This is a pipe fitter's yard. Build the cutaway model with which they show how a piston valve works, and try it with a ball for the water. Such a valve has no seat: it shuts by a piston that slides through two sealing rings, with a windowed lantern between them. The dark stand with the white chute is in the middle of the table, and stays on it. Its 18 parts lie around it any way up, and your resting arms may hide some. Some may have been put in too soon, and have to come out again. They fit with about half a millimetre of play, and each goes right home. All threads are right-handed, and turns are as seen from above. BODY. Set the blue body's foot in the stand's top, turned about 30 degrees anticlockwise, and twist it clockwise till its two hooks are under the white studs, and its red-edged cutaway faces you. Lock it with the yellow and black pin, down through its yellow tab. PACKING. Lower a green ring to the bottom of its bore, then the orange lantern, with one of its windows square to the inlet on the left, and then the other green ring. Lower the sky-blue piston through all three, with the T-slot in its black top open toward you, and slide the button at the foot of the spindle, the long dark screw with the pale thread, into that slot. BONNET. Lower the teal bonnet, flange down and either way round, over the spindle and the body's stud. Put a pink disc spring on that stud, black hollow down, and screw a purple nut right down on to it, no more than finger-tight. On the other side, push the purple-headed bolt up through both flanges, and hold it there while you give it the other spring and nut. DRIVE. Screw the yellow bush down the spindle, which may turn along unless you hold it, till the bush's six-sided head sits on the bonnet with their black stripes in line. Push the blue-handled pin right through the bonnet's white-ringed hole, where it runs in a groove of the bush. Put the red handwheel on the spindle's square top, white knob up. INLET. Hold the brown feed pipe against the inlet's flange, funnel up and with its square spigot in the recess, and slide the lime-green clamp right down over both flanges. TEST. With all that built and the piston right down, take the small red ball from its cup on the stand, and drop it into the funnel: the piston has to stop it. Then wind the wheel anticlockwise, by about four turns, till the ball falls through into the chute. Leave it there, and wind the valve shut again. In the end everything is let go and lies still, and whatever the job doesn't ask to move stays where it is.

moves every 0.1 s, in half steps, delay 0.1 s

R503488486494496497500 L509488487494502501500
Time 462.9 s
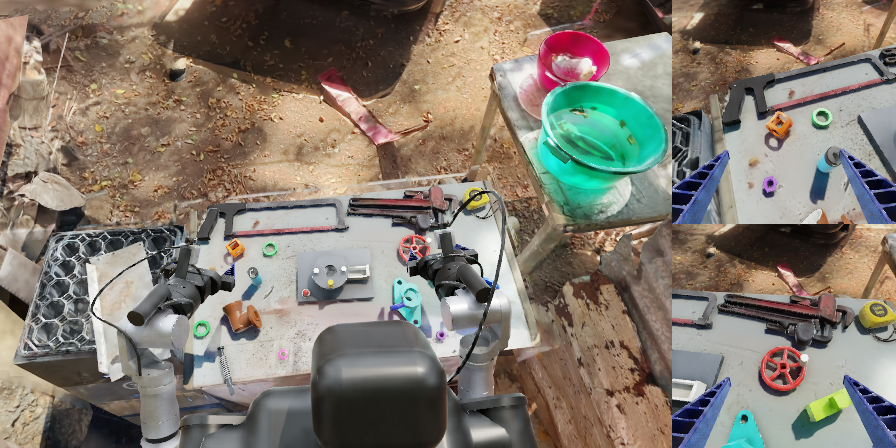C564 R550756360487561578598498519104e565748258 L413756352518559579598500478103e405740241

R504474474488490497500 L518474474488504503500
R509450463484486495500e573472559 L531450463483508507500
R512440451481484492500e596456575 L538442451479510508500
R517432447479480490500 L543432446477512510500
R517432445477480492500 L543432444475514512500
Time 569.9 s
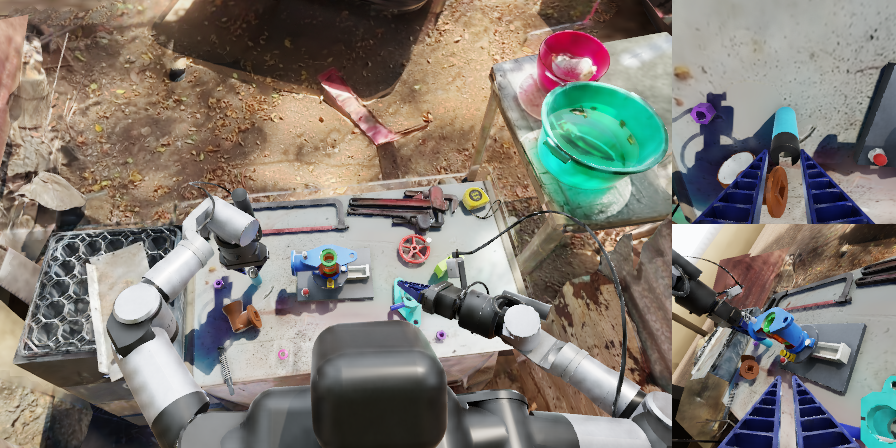C564 R527750334422532553558567545012e620698250 L432780352500600500599500515028e405694299

L500500500500500500487
L500500500500500500487
L500500500500500500487
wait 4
L500476500
L500452500
L519424488
L537414469
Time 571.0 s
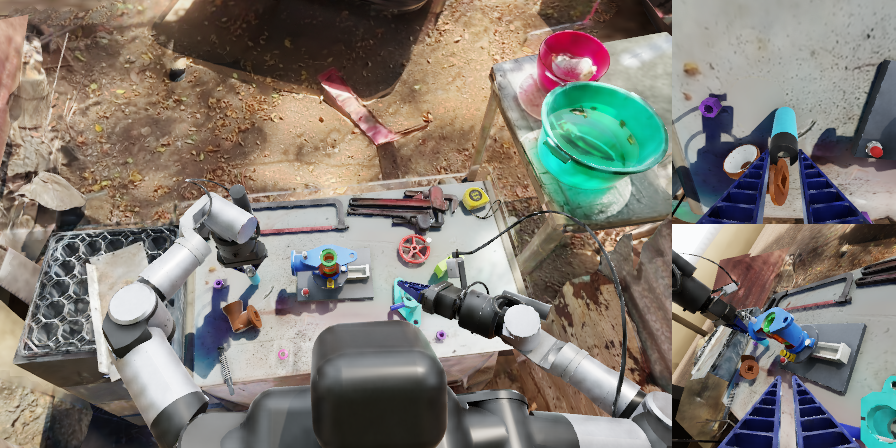C564 R527750334422532553558567545012e620698250 L433772350499600499599501517028e403690298

L553416450502506500490
L557422441502508500490
L562426437500508498490
L560426439502506500490
L560424439502508500490
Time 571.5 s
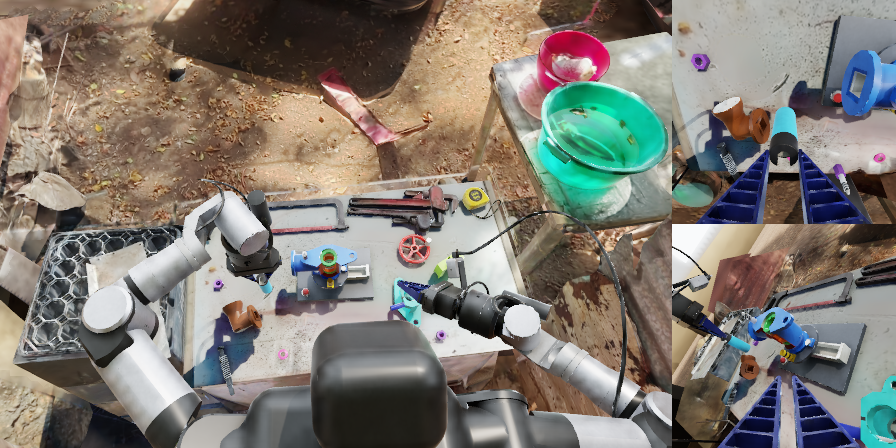C564 R527750334422532553558567545012e620698250 L447753336500600499599501514028e400681297

L560424439502508500490
L566428458502506500490
L577430473502508498490
L570454508500508498490e554460531
L557478541e560466529
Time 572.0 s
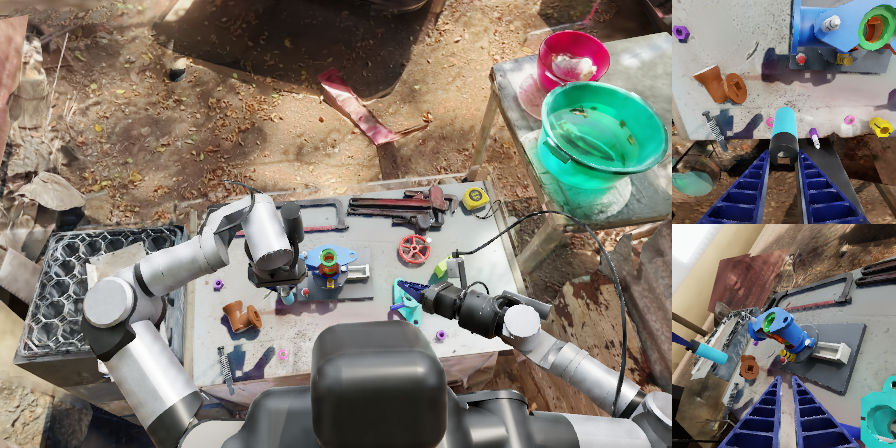C564 R527750334422532553558567545012e620698250 L464737326501600499600499507028e407674301

L547488556
L547492556502502500490
L541496560
L541498560e567484520
L523496536e541478510
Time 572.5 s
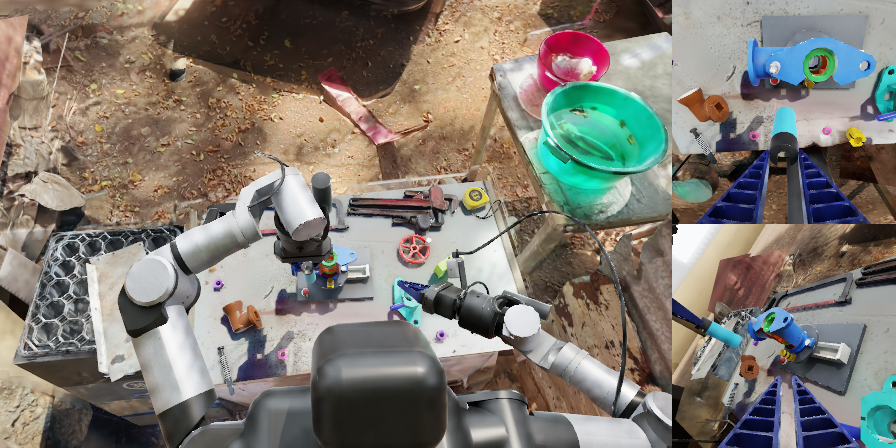C564 R527750334422532553558567545012e620698250 L476736341500600500600500506028e422671307

L521494536500500500490
L527496538
L529496539
L521496534502500500490
L516498527
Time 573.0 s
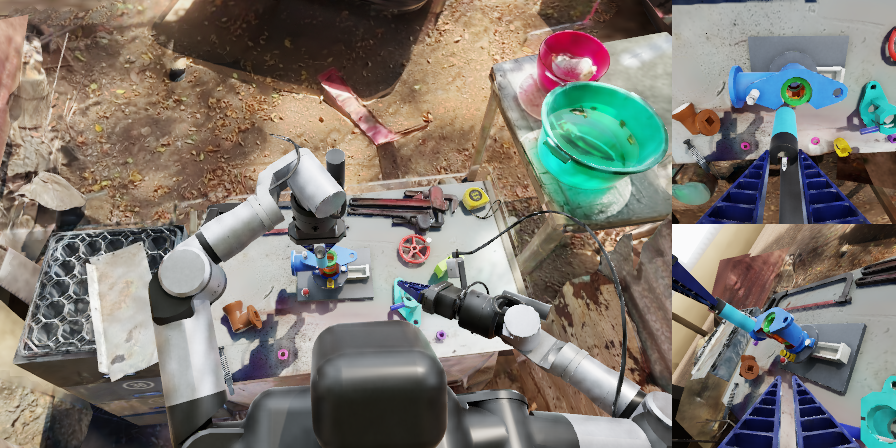C564 R527750334422532553558567545012e620698250 L482736350501600500600499505028e434669309

L509498515e524482498
L507502511e518484498
L503506512
L505508508
L505508508
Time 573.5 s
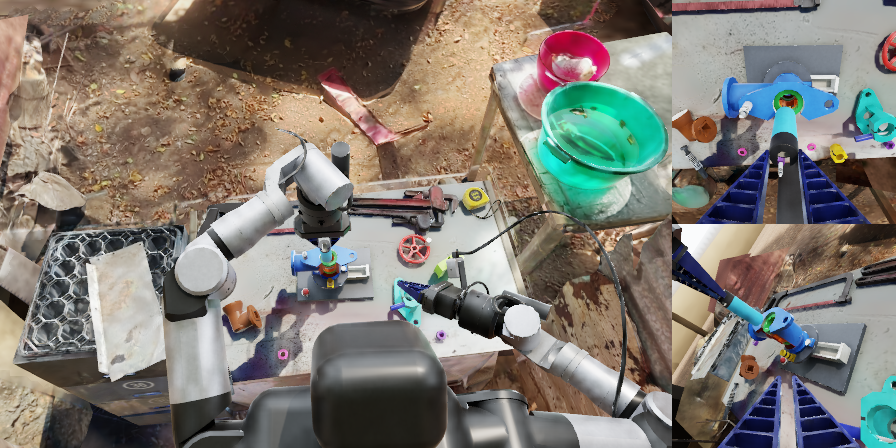C564 R527750334422532553558567545012e620698250 L484737353500600500600500505028e439668310

L505508508
L505510507
L505510508
L504506504e512492499
Le506488499
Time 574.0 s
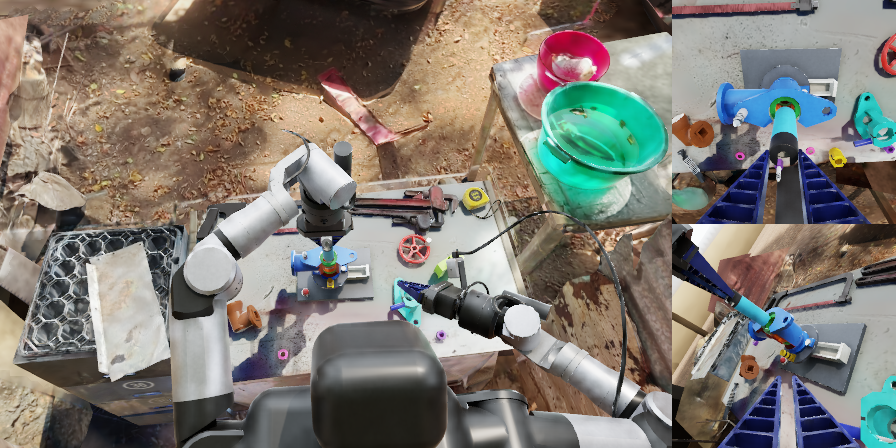C564 R527750334422532553558567545012e620698250 L485740354501600499600499505028e441669310

L498494504
L500496502
L502496500
hold
hold
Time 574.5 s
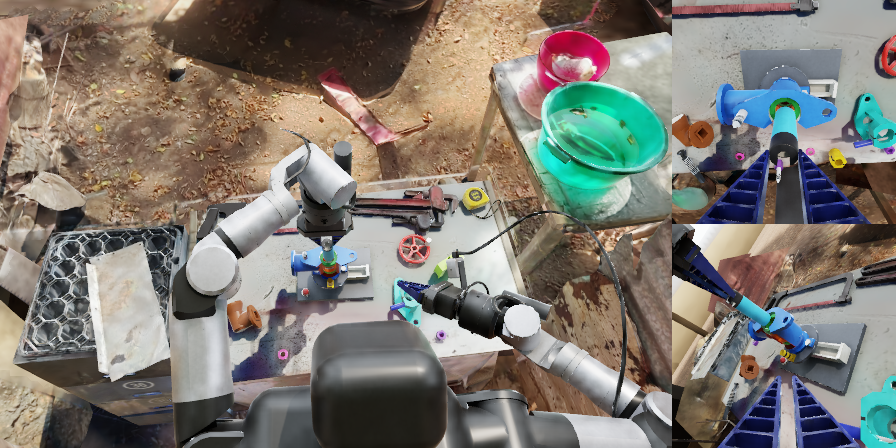C564 R527750334422532553558567545012e620698250 L485740354500600500600500505028e442668310

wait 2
L500504502500502502490
L500510502
L498510502
L498508502
L498508502
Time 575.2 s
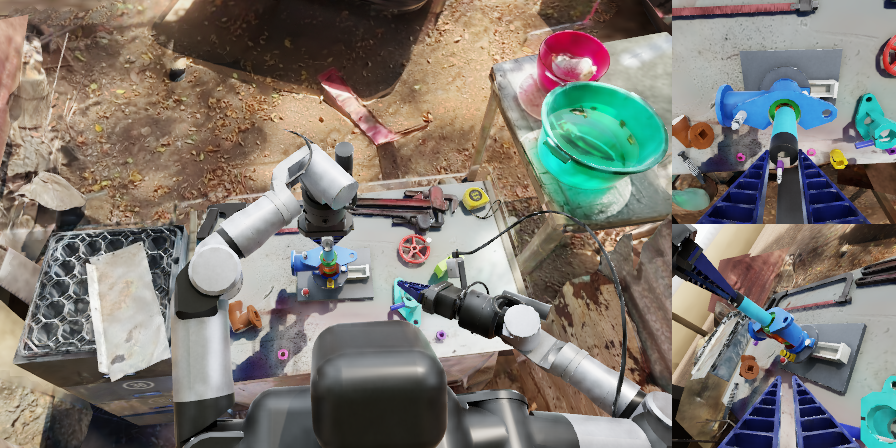C564 R527750334422532553558567545012e620698250 L485741355500600500600500504028e442669310

L500512502
L500514500
L500514500
L498516500
L500516500
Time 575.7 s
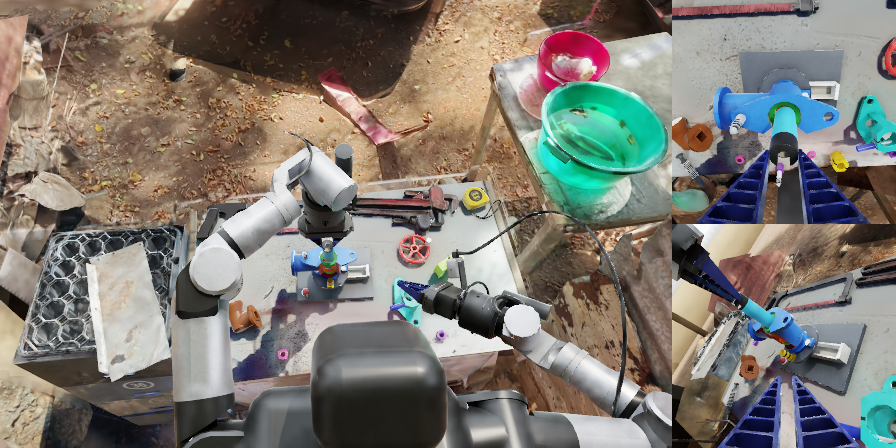C564 R527750334422532553558567545012e620698250 L485743355500600500600500504028e442670310

L500516498
L500514500
L500516500e506500501
L500514500
L500512500
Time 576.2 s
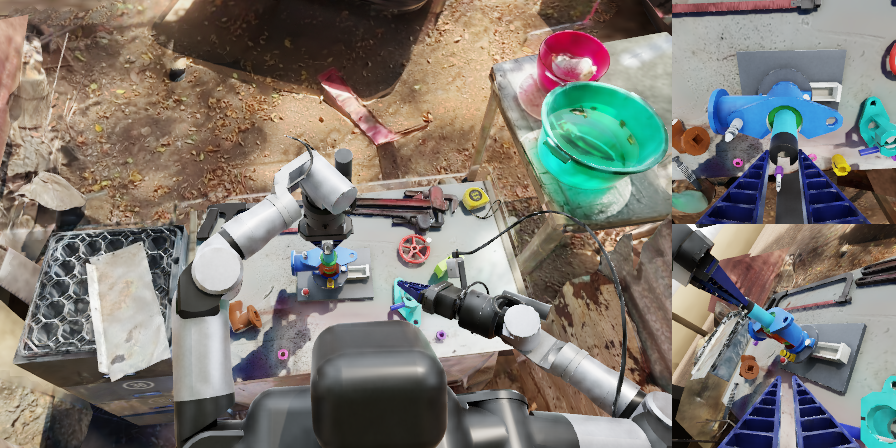C564 R527750334422532553558567545012e620698250 L485747355500600500600500505028e442671310

L500512500
L500514500
L500516500
L500516500
L500516500
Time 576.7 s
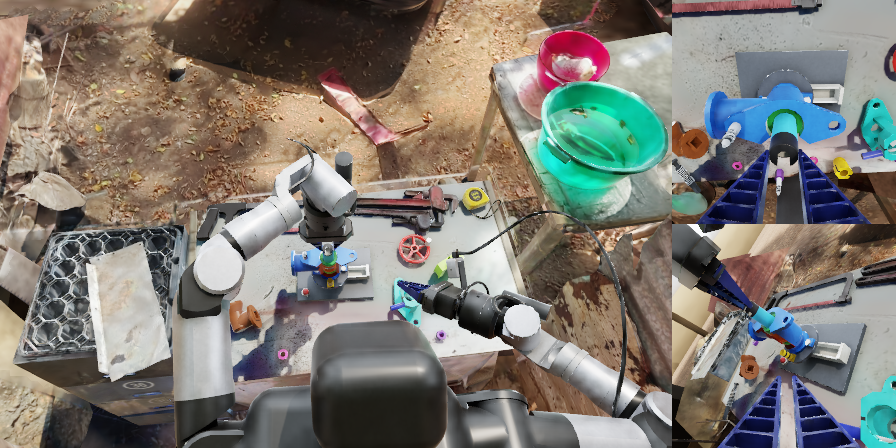C564 R527750334422532553558567545012e620698250 L485749355500600500600500504028e442672310

L500514500
L500516500
L500514500
L500516500
L500516500
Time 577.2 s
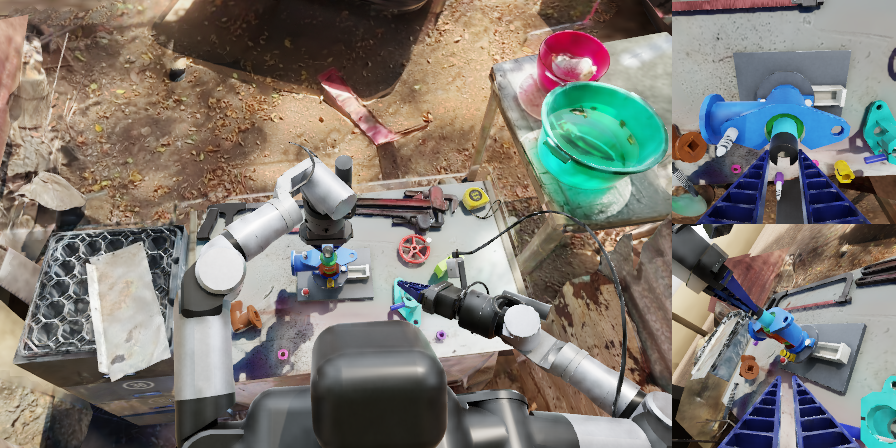C564 R527750334422532553558567545012e620698250 L485752355500600500600500504028e442673311

L500516500
L500514500
L500514500
L500514500
L500516500
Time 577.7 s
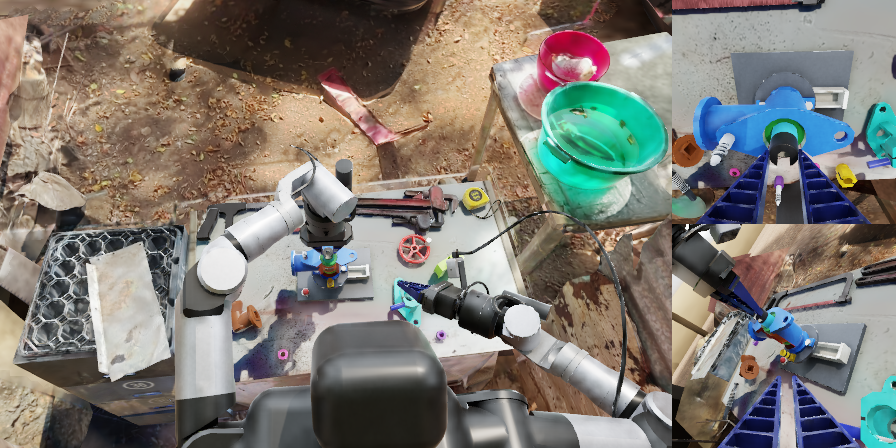C564 R527750334422532553558567545012e620698250 L485755355500600500600500504028e442675311

L500516500
L500514500
L500514500
L500516500
L500516500
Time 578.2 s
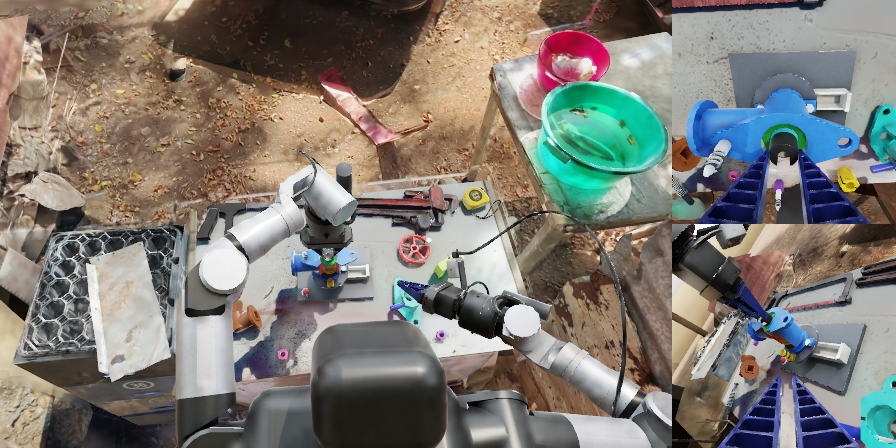C564 R527750334422532553558567545012e620698250 L485758355500600500600500504028e442676311

L500510500
L498504500
hold
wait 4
L500502500500500502514
L500502500500500502510
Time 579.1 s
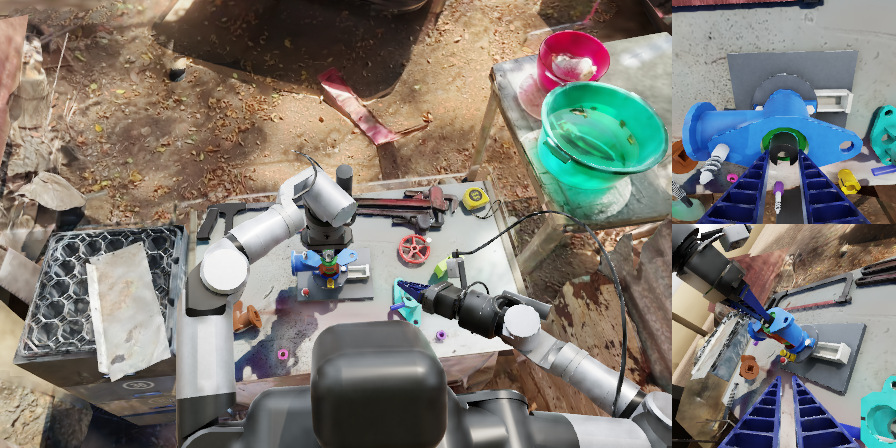C564 R527750334422532553558567545012e620698250 L485759355499600500600501504030e443677311

L500502500498500500506
hold
hold
hold
hold
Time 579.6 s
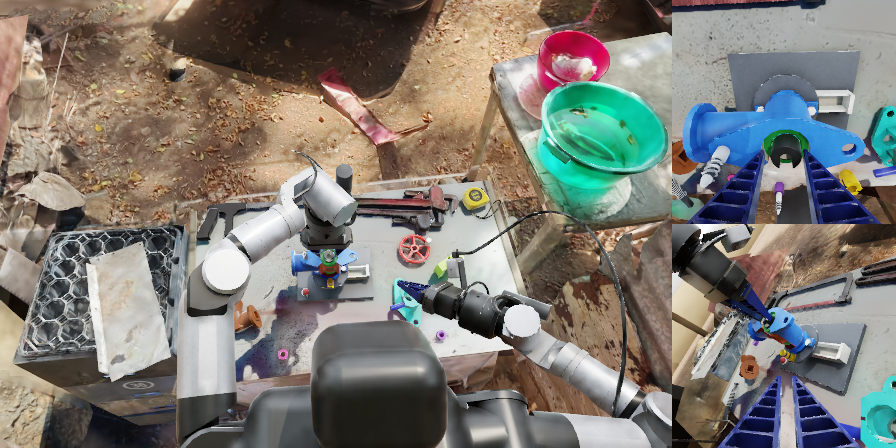C564 R527750334422532553558567545012e620698250 L485760355499600500600501504037e443677311

hold
hold
hold
L500474500
L500446500
L476434478500498500500
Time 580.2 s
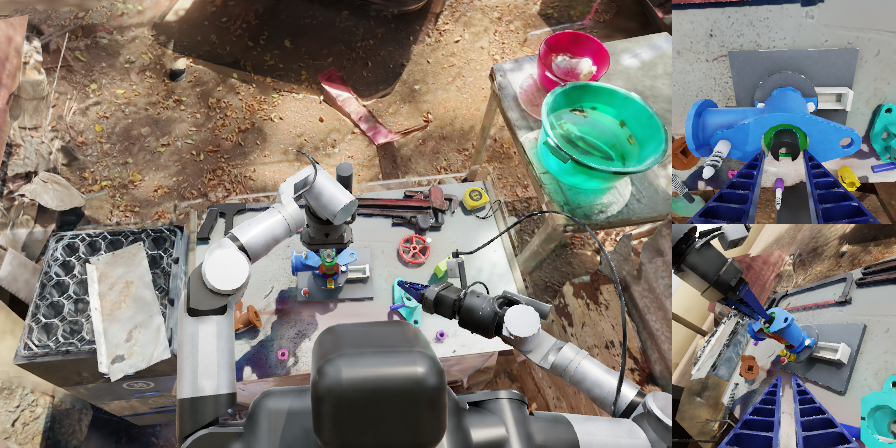C564 R527750334422532553558567545012e620698250 L485754355499600499600501504037e440674310

L452438452496496500500
L443458443496496502500
L451474445496496502500
L453482446494498499500
L469488465
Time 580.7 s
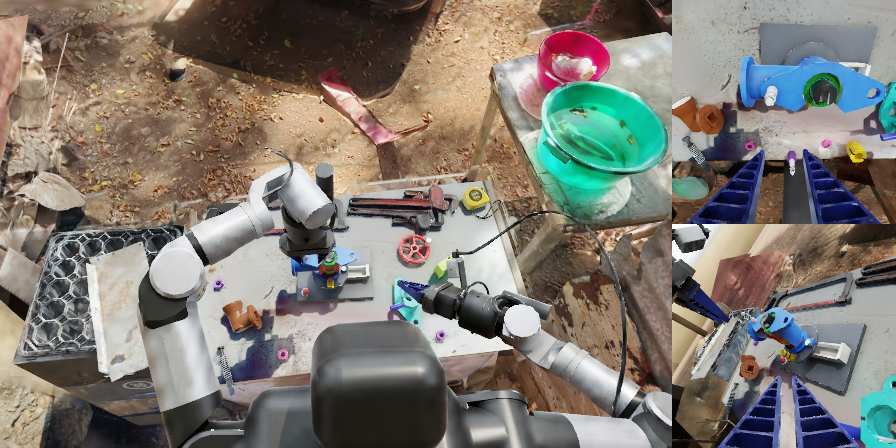C564 R527750334422532553558567545012e620698250 L472744342499600495600501509037e425666307

L467494463498498500500
L458494452496494500500
L449494445494494499500e438500474
L469496463e459506482
L467500463498498502500
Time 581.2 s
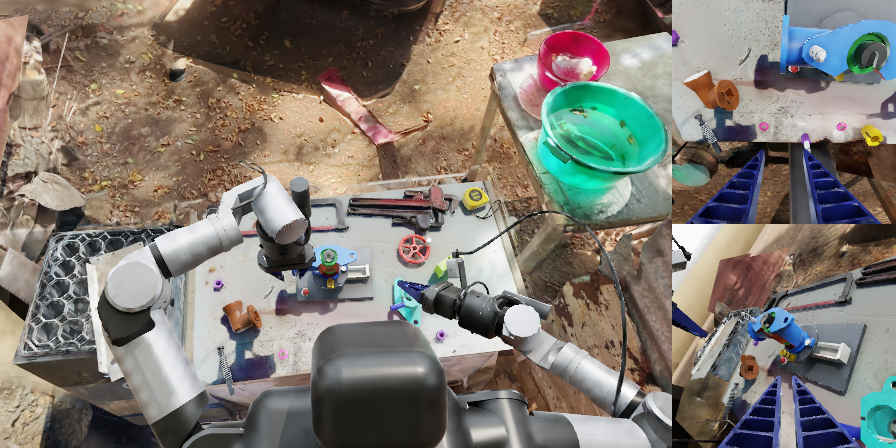C564 R527750334422532553558567545012e620698250 L463742332500600492599501513037e411664301

L456500454496496502500
L448502447496496500500
L467502463
L467502461496498500500
L458502452494494499500
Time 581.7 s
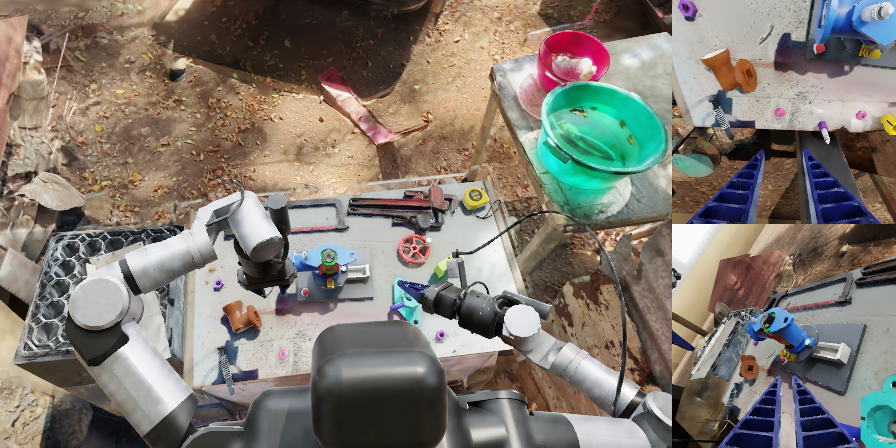C564 R527750334422532553558567545012e620698250 L453742322500599489599502516037e401663294

L448502447494494499500
L467504463
L467508463498496500500
L458512454496494500500
L449514445494494501500
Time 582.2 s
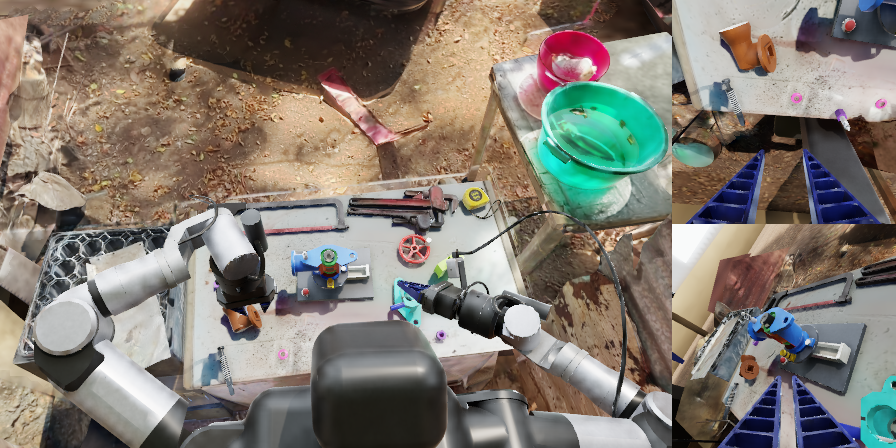C564 R527750334422532553558567545012e620698250 L442742311501599486598502521037e392662285

L467510461
L475526468496496500500
L469544465496494500500
L460552456494494501500
L475534470
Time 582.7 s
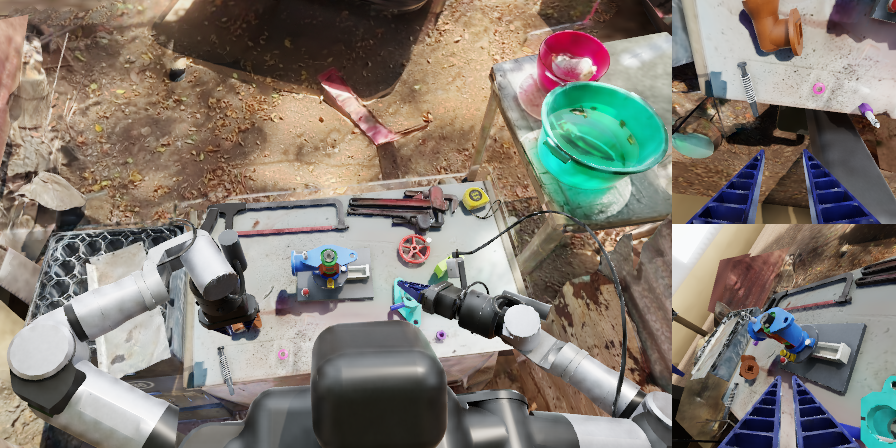C564 R527750334422532553558567545012e620698250 L433750302501598483597504525037e385664277

L480540476494496499500e487522487
L478554476496496500500e485528487
L475564470494494499500
L486542479
L482544476496496500500
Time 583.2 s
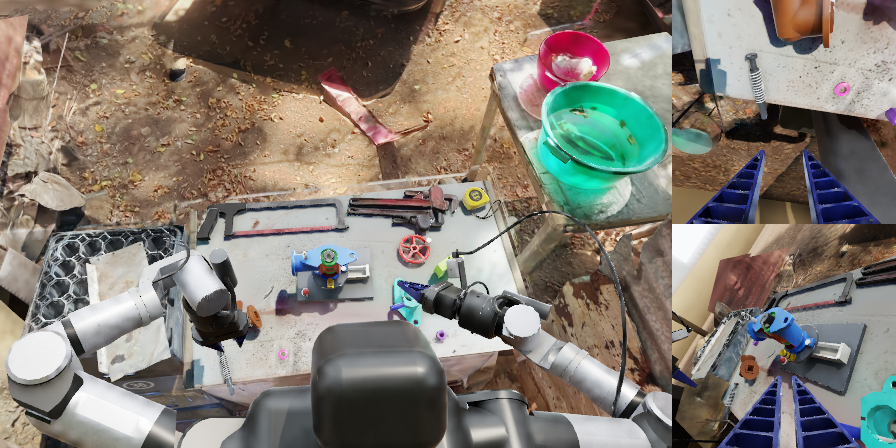C564 R527750334422532553558567545012e620698250 L428762296501598479596505528037e382669273

L478556476496494500500
L473566467494494501500
L482544480
L484542478496496500500
L482550480496494500500
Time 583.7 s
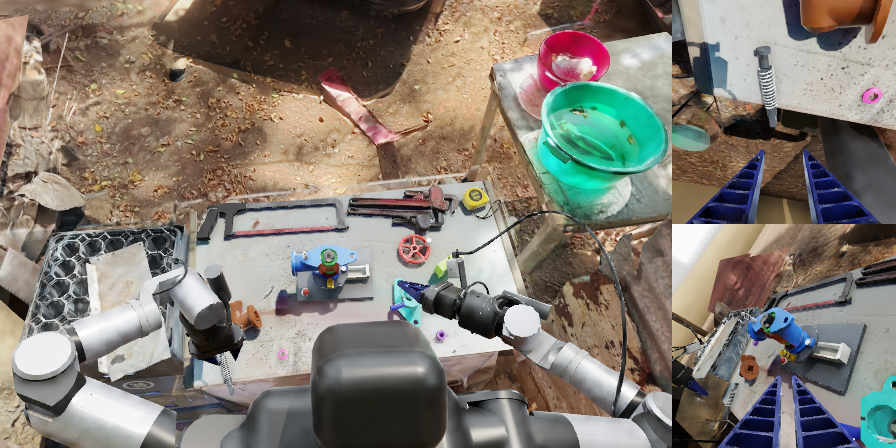C564 R527750334422532553558567545012e620698250 L423774291502597477595505532037e381672272

L480550476494494499500
L485540483
L489528487
L493524489498498500500
L497522492
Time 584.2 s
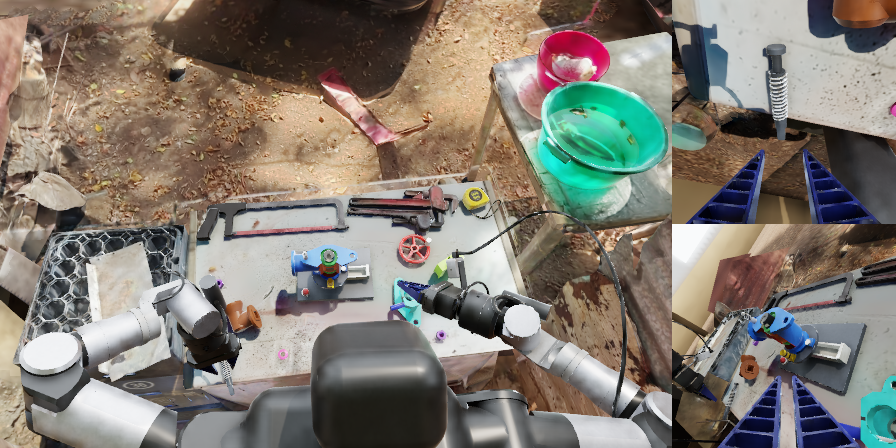C564 R527750334422532553558567545012e620698250 L420783287503597474594506534037e380676272

L497520492
L499518494
L499516494
L499514494
L497514494
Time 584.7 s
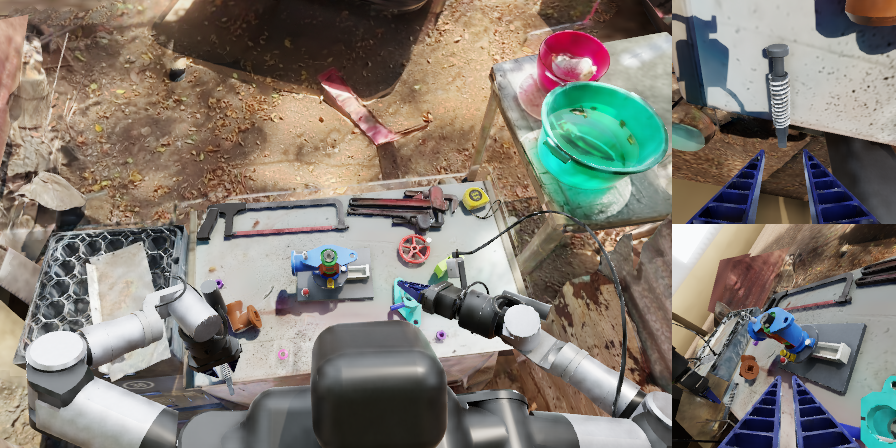C564 R527750334422532553558567545012e620698250 L419787286503596474594506534037e380678272

L496514496
L498510496
L500504498
L500502498
hold
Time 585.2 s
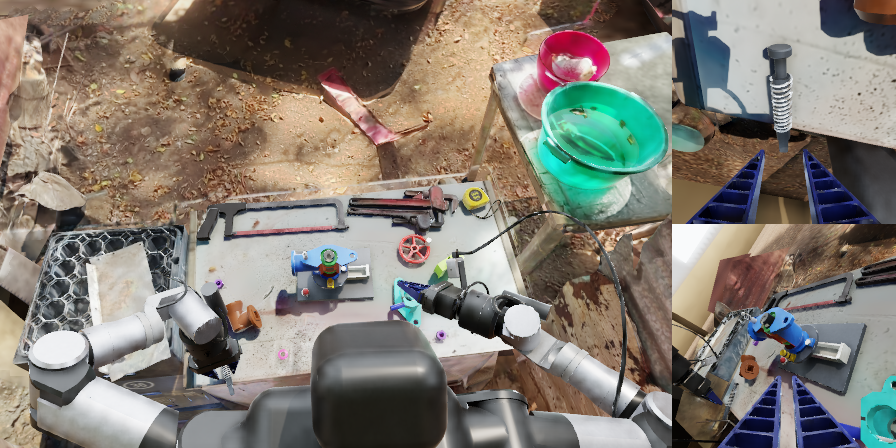C564 R527750334422532553558567545012e620698250 L419789286503596474594506534037e380679272

hold
L499518494500500498494
L499530492500500498494
L495530490500500498500
L496518496
L498514496
L500516496
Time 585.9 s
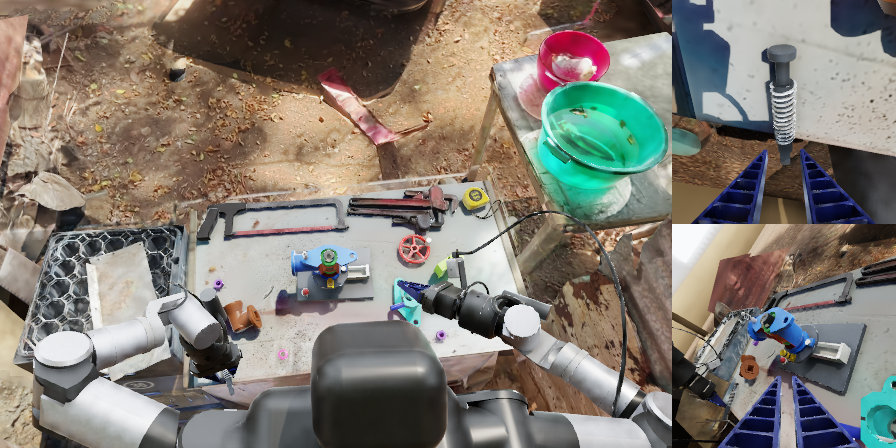C564 R527750334422532553558567545012e620698250 L419794284505597475594504534032e380681273

L501516494
L498514496
L500512496
L498512496
L500514496
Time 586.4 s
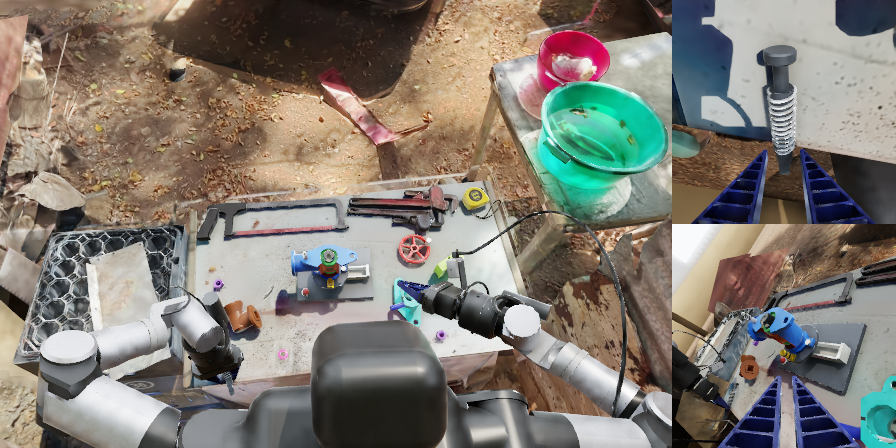C564 R527750334422532553558567545012e620698250 L419798283505597474594504534032e381683273

L498510498
L498504498
hold
hold
hold
L500500500500500500474
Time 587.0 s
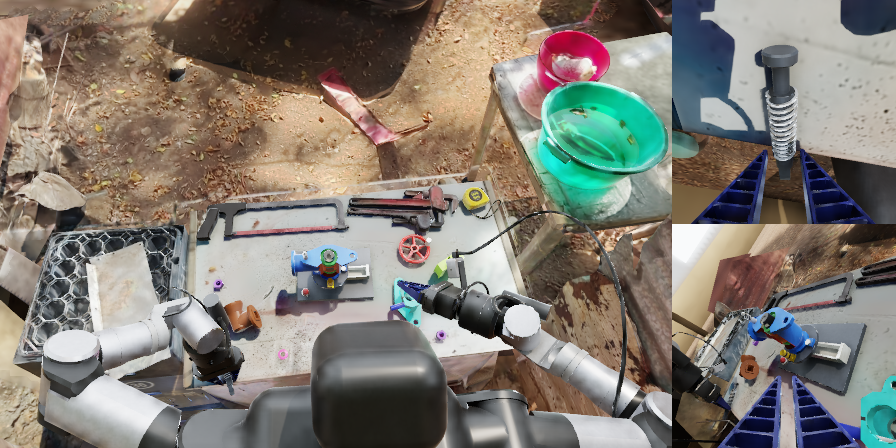C564 R527750334422532553558567545012e620698250 L419799283505597474594504534032e381684274

L500500500500500500474
L500500500500500500486
L500500500500500500489
L500500500500500500489
L500500500500500500489
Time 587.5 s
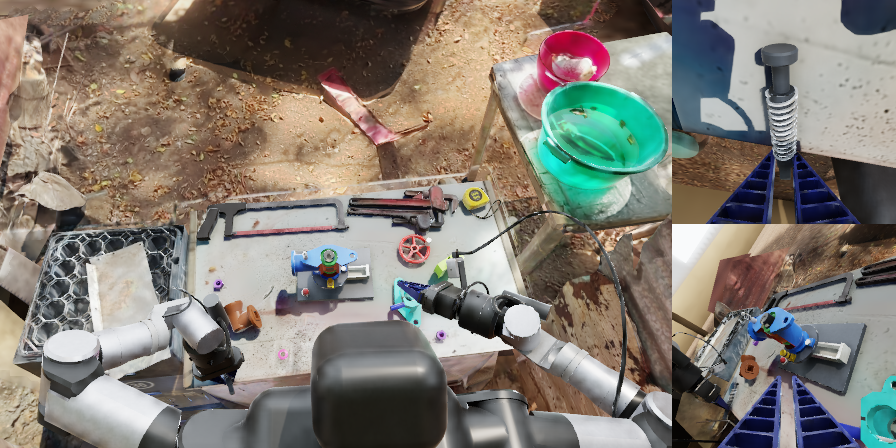C564 R527750334422532553558567545012e620698250 L419799283505597474594504534018e381683273

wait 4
L500474500
L500448500
L526436504497490492490
L548438504491482483490
L558452507490476479490
L564466508488472479490
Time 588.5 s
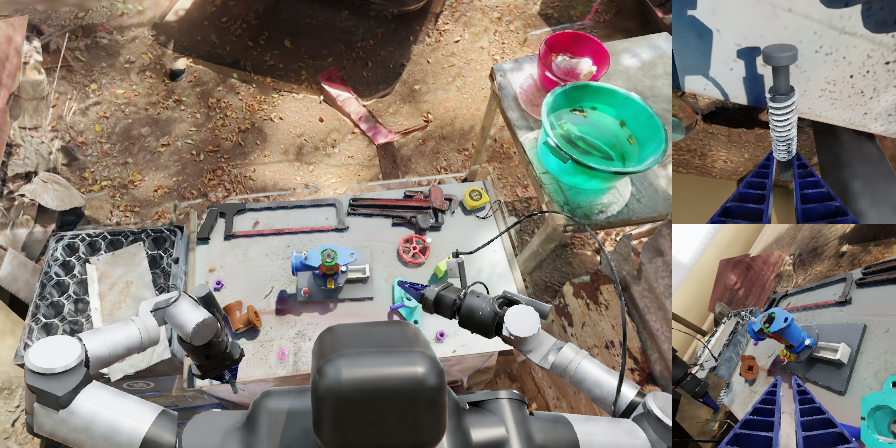C564 R527750334422532553558567545012e620698250 L427785282518594470589498545018e379678270

L563472510488472479490
L566472508486472479490
L564470506486472479490
L564470506488472479490
L564472506488470479490
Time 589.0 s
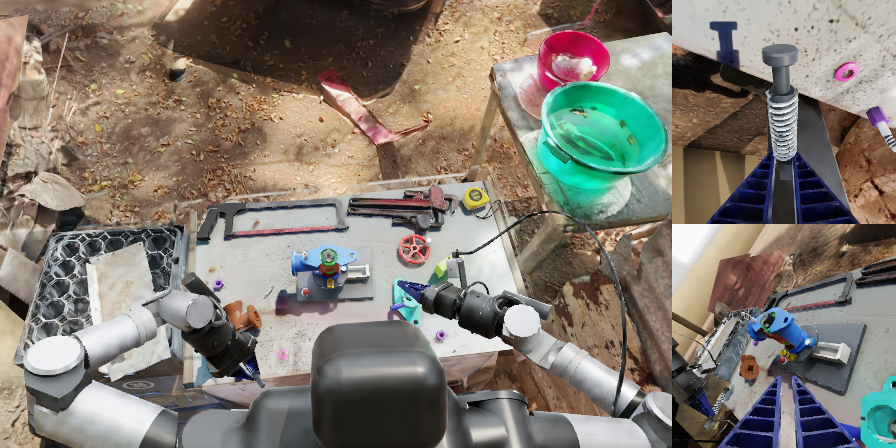C564 R527750334422532553558567545012e620698250 L444778284544583467573489568018e379679270

L564472506486470479490e493518487
L564470506486470479490e493520485
L566470508486470477490
L561472515488470479490
L556472523490470479490
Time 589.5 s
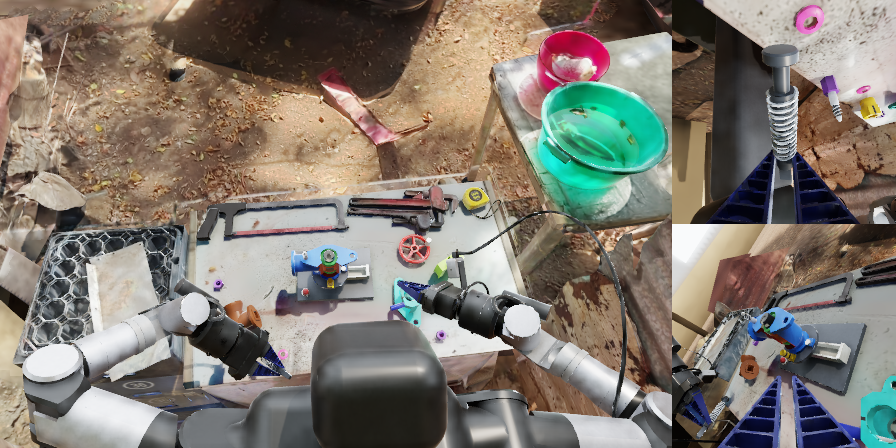C564 R527750334422532553558567545012e620698250 L460771286567569473548487587018e378683267

L551474535492468481490
L547476540492468481490
L544476544492466481490
L542478548491466483490
L544476548491466483490
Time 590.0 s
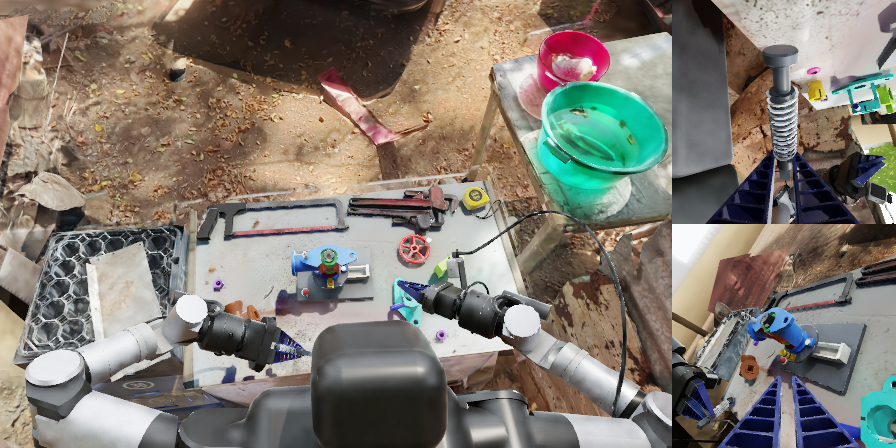C564 R527750334422532553558567545012e620698250 L471765298583555492517488598018e378687265

L544474546493468483490
L544474544493468483490
L546474546492466481490
L544474544492466481490
L542474546494466481490e502554472
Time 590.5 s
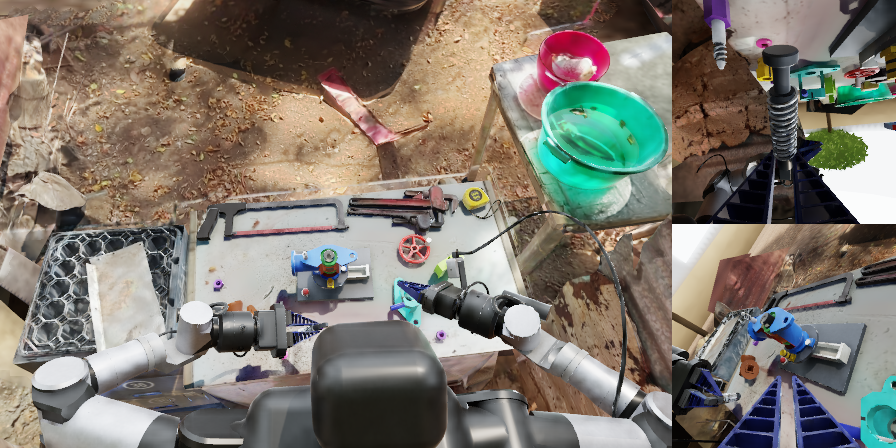C564 R527750334422532553558567545012e620698250 L482759311589543517483495598018e378695262

L536470545498468480490e505566460
L528466547502468478490
L516464546508468479490
L510462545514470479490
L504464545516470479490
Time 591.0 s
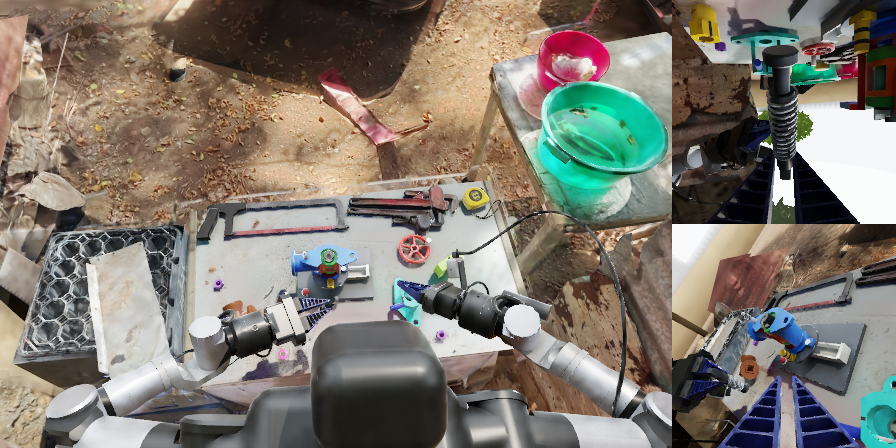C564 R527750334422532553558567545012e620698250 L488752323586525544456496589018e382712251

L500462544516470479490e547588426
L498462544516470477490e561590427
L496462546516468477490
L496468546516468479490
L496466546516470479490
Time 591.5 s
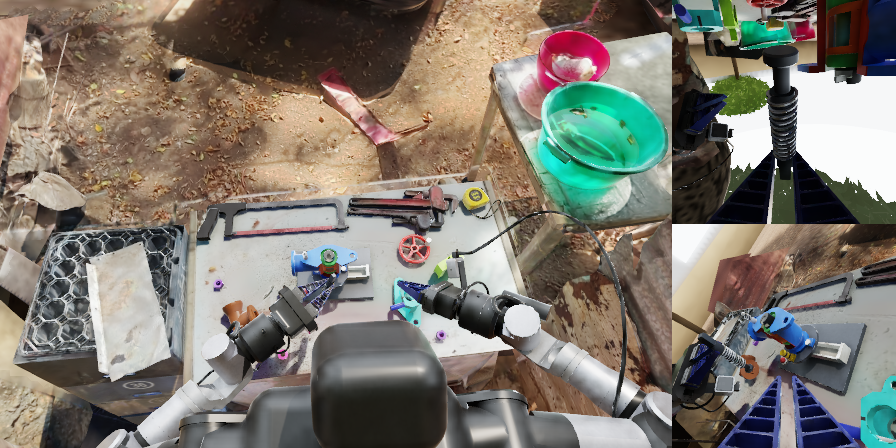C564 R527750334422532553558567545012e620698250 L488743335573502568432494573018e398732235

L494466546516470479490
L494466546516470479490
L496468544516470479490
L494468544516470479490
L496486528511482487490
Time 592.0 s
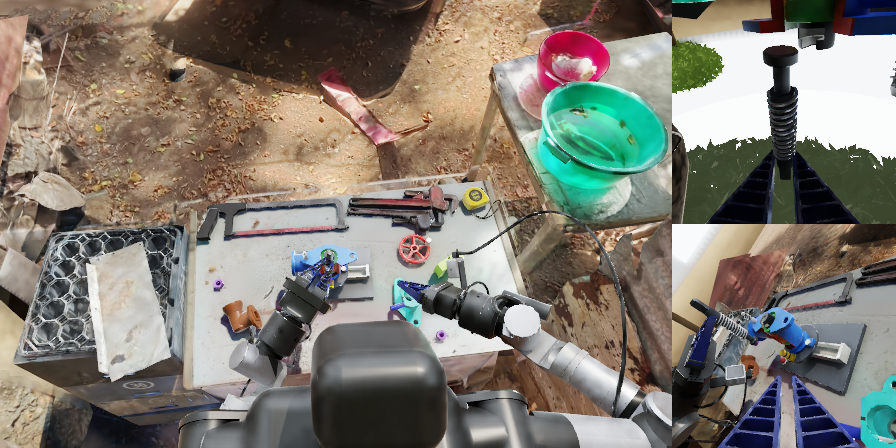C564 R527750334422532553558567545012e620698250 L487735346551479584414498551018e423746227

L497504514505492494490
L495510508502494498490
L497506506502496496490
L497508506502496496490
L498504504
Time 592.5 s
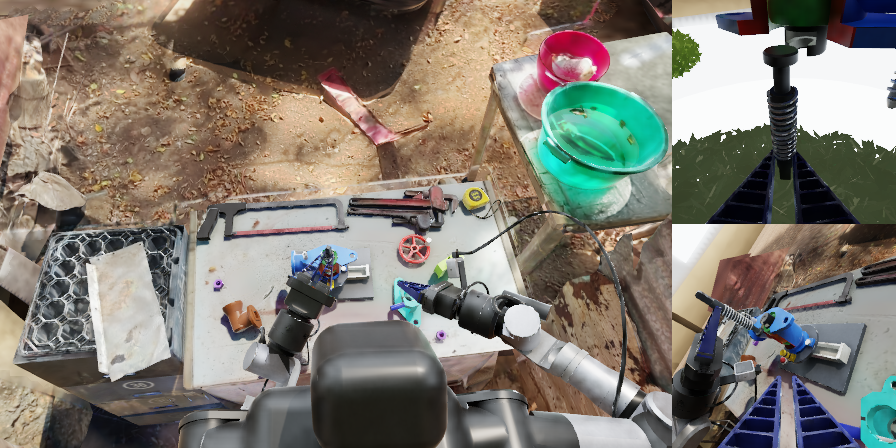C564 R527750334422532553558567545012e620698250 L487737349545475586412499547018e435749226

Le493500505
L498496502e490500505
L504496500
L502494500
L502494500
